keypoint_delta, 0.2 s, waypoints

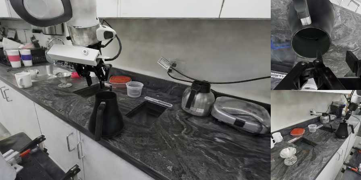R -139 185 485, 3 95 31, -97 -4 23, 48. Camera 380, 3 38 93, 100 -7 0

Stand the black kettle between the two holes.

R501502501495499501503500499
